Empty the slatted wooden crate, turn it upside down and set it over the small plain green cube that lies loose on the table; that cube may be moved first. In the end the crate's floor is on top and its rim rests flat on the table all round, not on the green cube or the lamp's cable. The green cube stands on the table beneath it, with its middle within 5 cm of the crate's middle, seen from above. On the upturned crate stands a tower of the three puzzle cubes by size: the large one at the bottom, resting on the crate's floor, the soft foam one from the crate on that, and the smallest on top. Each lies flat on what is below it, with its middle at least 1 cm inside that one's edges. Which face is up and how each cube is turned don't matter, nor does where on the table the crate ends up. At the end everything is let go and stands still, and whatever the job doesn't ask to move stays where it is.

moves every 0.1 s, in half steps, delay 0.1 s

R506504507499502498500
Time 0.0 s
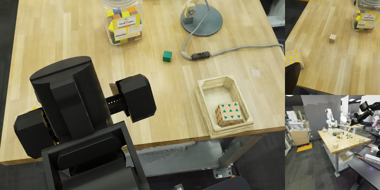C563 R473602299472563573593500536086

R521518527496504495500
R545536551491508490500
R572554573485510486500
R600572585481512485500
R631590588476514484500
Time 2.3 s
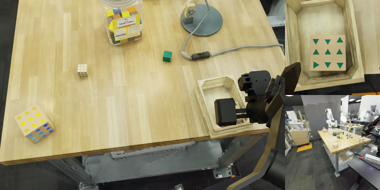C563 R560665320494591541600502509080

R483522505499500498491
R485522505499500498508
R488522502
R488518503
R490516503
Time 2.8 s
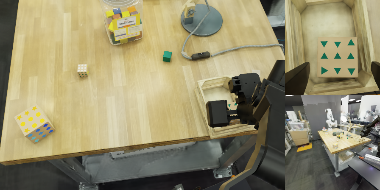C563 R556669321495591541599501510066

R495516504
R497516503
R497514503
R497512505
R497512503
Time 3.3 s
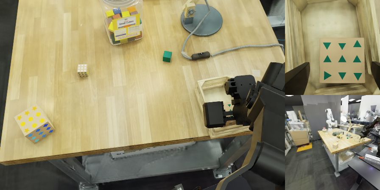C563 R555673322495591541600501510066

R497508503
R501508502
R501510502
R499510502
R499510504
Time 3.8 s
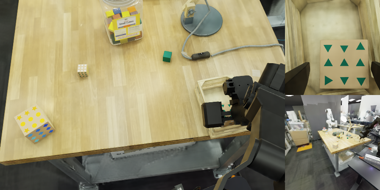C563 R555675323495591541600501510066

R499508504
R501508504
R501508504
R499512504
R500510506
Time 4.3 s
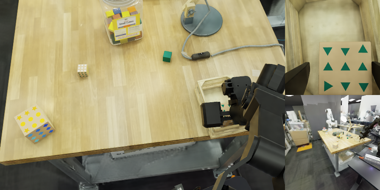C563 R554677324495591541600501510066

R499510504
R499504502
hold
hold
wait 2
R499500498500500500470
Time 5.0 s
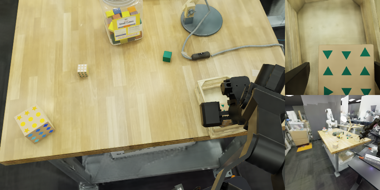C563 R554678325495591541600501510066

R500500500500500500470
R499502498500500500484
hold
R500502500500500500495
R500502500499500502495
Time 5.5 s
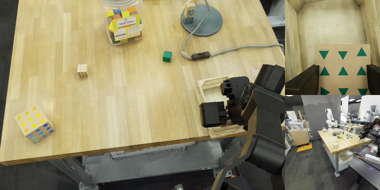C563 R554678325495591541600500510042

R499460498500500500505
R499420498
R490398501
R482398503
R456414505500496500500
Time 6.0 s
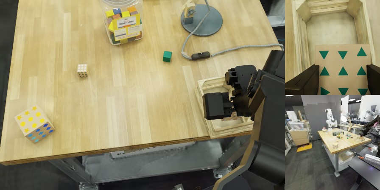C563 R553664325495591541600501510042

R437426506500494500500
R456460505
R484486503
hold
hold
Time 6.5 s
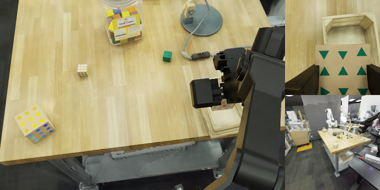C563 R545652326494591541599501512042

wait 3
R490504507
R458514527498496501500
R410526550498490501500
R364540563498486501500
R328550566500486500500
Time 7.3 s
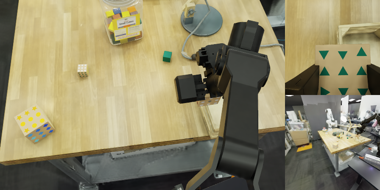C563 R533656332493592540599501517042

R300554557500484500500
R280558538501482502500
R278556518501482502500
R291554500502484501500
R318546485502488501500
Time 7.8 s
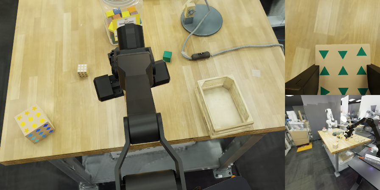C563 R481670341487592538595501531042

R360536479502490501500
R418522485
R469508495
R496500501
hold
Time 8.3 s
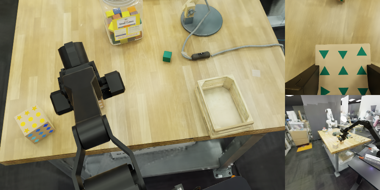C563 R457677338484591538593501537042

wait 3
R500502500
R500508500
R500512500
R500510500
R499510498
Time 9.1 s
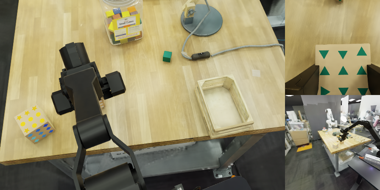C563 R457678338484591538593501537042

R499510498
R500510500
R499510498
R499508498
R499506498
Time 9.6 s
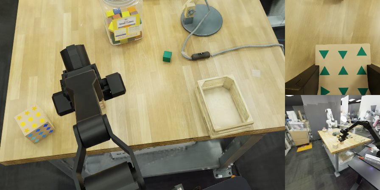C563 R457679338484591539593501537042

R499504498
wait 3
R500500500
R500500500
hold
hold
R502500499500500500523
R500500500500500500523
R500500500500500500514
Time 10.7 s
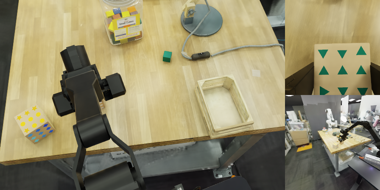C563 R457680338484591538593500537060

R499494502
R508462483
R513430467
R530412483502504501500
R543418504504508501500
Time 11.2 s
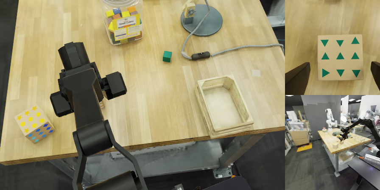C563 R459671335485591539593500536065

R533452511504506499500
R509484503
hold
hold
hold
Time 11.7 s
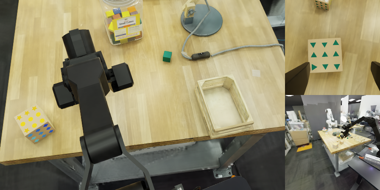C563 R463663336486590541594500533065

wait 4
R516504520504508501500
R564514567513526502500
R627528617526548505500
R681536640537564504500
R703536627540568503500
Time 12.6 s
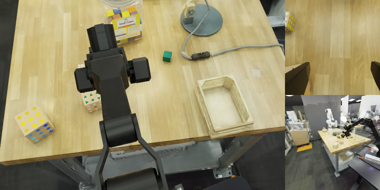C563 R480667351495584554599498512065

R687528595536560502500
R627518554523540501500
R554504519511516501500
R507500504
hold
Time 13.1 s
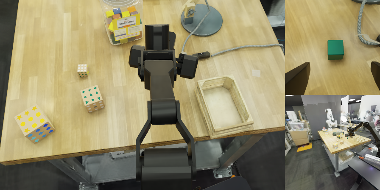C563 R512673368517572568597500475065

hold
hold
hold
R500506508
R506522527
R510540547
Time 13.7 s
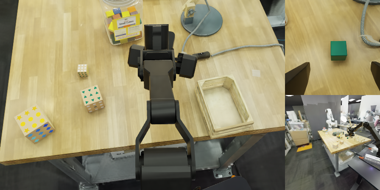C563 R512674369516571568597501476065

R514558554
R513554550
R510540533
R504516513
R501502504
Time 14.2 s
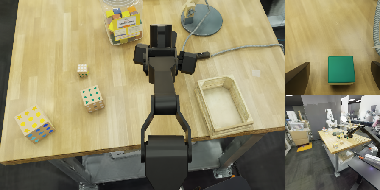C563 R515686379517572568597500476065

hold
hold
hold
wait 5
R500502500500498500460
R499500498500498500460
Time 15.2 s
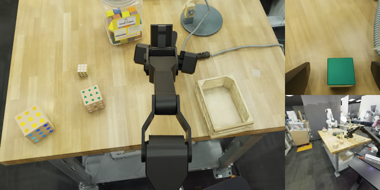C563 R515686379516572568597501476058

R499500498500500500460
R500498500500500500480
R501498502500500500487
R498500501500500500489
R500500500500500500489
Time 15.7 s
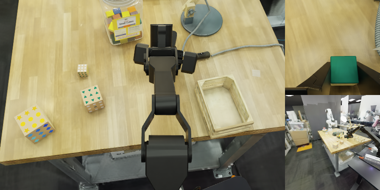C563 R515685379516572568597500477020

R500502500500498500489
R500474500
R499452498
R502462499
R501482502
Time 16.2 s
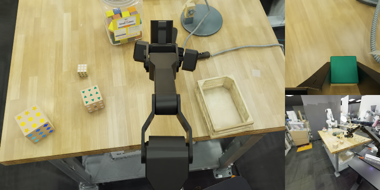C563 R515680379516572568597501477020

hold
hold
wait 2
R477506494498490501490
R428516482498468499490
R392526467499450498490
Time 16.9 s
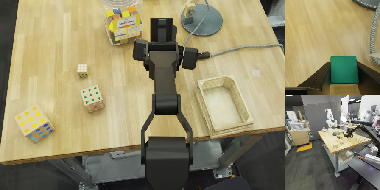C563 R512680378513572568598500481020

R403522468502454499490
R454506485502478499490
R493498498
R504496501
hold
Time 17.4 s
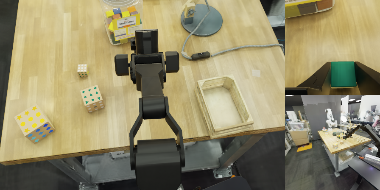C563 R497683374496572570600500506020

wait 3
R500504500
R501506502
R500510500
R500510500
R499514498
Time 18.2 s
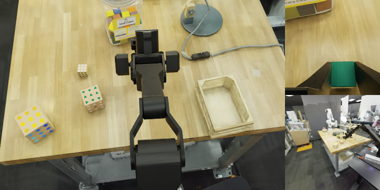C563 R497683374496571571600500506020

R500500500
R500500500500500500490
hold
R499504498
R499506498
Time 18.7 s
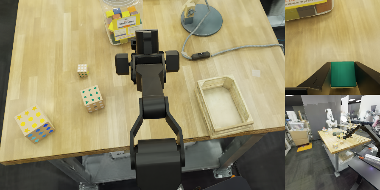C563 R497683375496570571600500506020

R501504498
R499502498500500500540
R499502498500500500540
R500502500500500500536
R501496502500500500514
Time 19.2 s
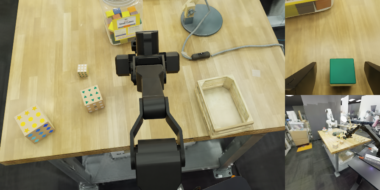C563 R497684374496571570600500505058

R503470474
R504448444
R523436437496498499500
R538432447493498498500
R529458471
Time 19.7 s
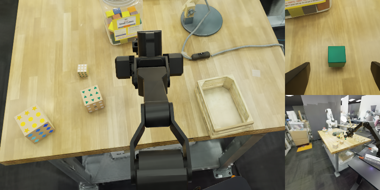C563 R500674365496572569600501506065

R508488491
R496504499
hold
hold
hold
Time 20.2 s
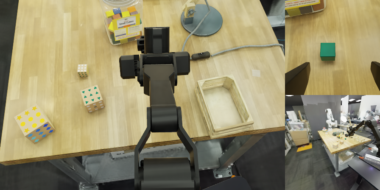C563 R502670363496573568600500506065

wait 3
R508500500
R530500495495498497500
R562498490489496493500
R591496483482496489500
R610494471478496488500
R623490459476494490500
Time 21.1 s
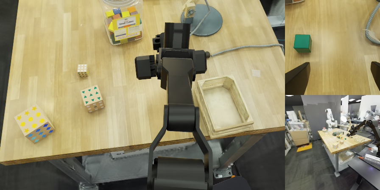C563 R516669360498579561600496508065

R632488446475492493500
R633482435475492495500
R628480424476490497500
R615476418477490501500
R600476416480492502500
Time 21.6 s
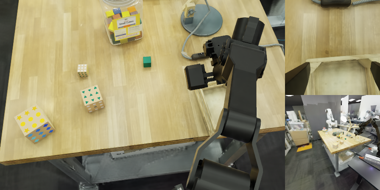C563 R548665345498590543599494516065

R583476421483492505500
R565478431487494506500
R547480446491494505500
R526488467495496504500
R509494489
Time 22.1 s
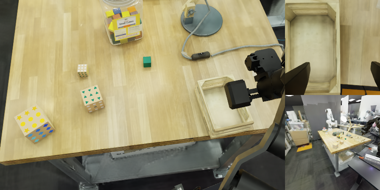C563 R566660328492594532598501522065

hold
hold
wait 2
R500526513
R496584535
R491632547502502499500
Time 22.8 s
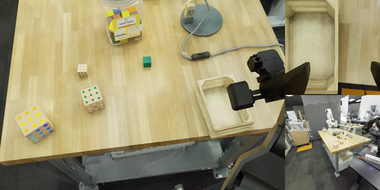C563 R566663329491594532597501523065

R486618538
R494556516
R501508504
R504496499
hold
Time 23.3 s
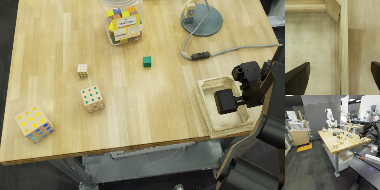C563 R564681335491594533598502522065

hold
hold
R500500500500500500460
R500502500498500501460
R501500502500500500460
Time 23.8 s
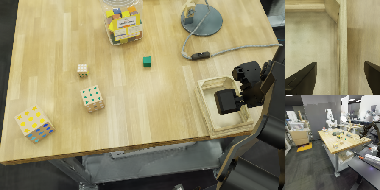C563 R564681335491594533598501521040

R500498500500500500471
R498500501500500500492
hold
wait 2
R489468499500496494496
R476438497503492489496
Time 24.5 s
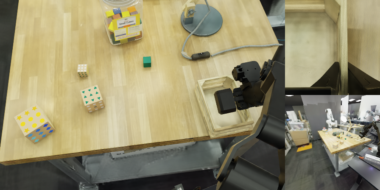C563 R564680334492594532598501522004

R454434493506484479496
R439444493508478472496
R437462492509476468496
R446464493512476469496
R459470496514476469496
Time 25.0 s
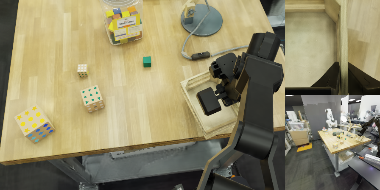C563 R552666333505592538591480537004

R463472496514476471496
R466474498516476470496
R468476497517476472496
R470478498519476471496
R472478498519476473496
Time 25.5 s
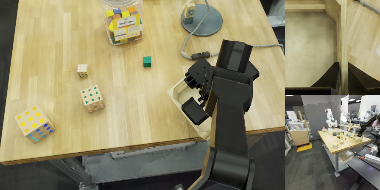C563 R543659333517583553573453550004

R474482497519476473496
R475482499522476475496
R477484499522476475496
R477484499524476476496
R485492498515486487496
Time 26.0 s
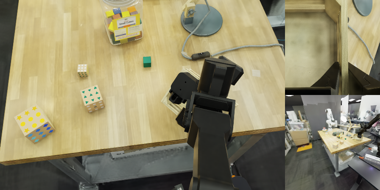C563 R537655333521567571548430552004

R485492500515486487496
R484488501518484484496
R485492498515486487496
R487492500516486489496
R485492498517484489496
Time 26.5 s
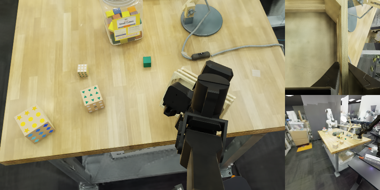C563 R533653332518554582533418547004

R483496499517484489496
R485496498516486489496
R485496500516486491496
R487498498516486491496
R489498499514488492496
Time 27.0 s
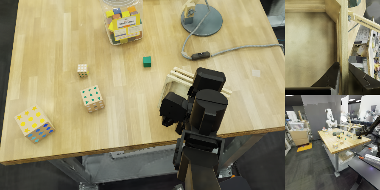C563 R530651332510540591520409538004

R489500499511490495496
R489500499511492495496
R491500498511490495496
R491498498513490494496
R489500499513490494496
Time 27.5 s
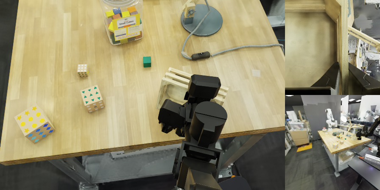C563 R527651332504530595512405529004

R492498500507494496496
R494500500507494496496
R493500498512492497496
R491498497513490496496
R491498498513490496496
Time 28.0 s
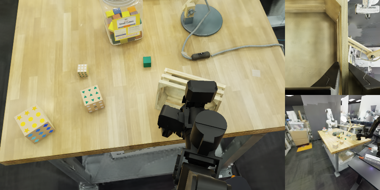C563 R525651332498521598508403521004

R489500499512490497496
R494500500508494498496
hold
hold
hold
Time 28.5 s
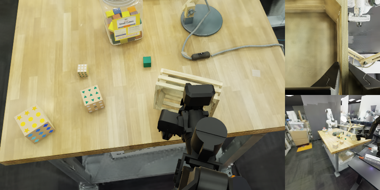C563 R523650332493514599505401515004

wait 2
R499504498
R499508498
R498508501
R500508500
R500508500
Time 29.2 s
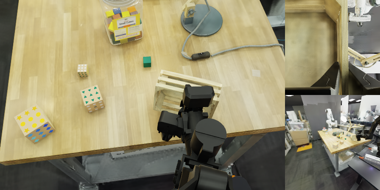C563 R523652332493515599505401515004

R500508500
R501508502
R501510502
R500508500
R500508500
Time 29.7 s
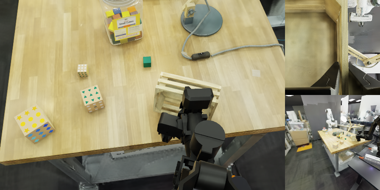C563 R523654332493515599505401515004

R500508500
R500508500
R500508500
R500508500
R500508500
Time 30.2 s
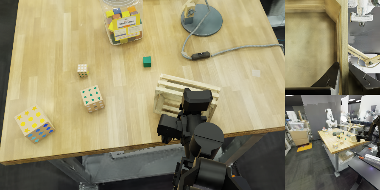C563 R523657332493515599505401515004

R501510502
R501508502
R498506501
R500508500
R500510500
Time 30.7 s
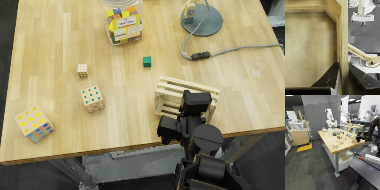C563 R523659332493515599505401515004

R501508502
R500508500
R501506502
R500510500
R500500500
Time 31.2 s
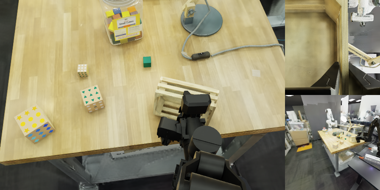C563 R523660332493513599504401514004

R500500500
hold
hold
hold
R500502500500500500540
R500500500502500499540
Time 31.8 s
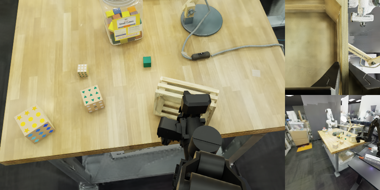C563 R523660332493514599504401514007

R500502500486502502540
R500502500471504502540
R499506498461506503535
R502504499463508503523
R502502499464508505500
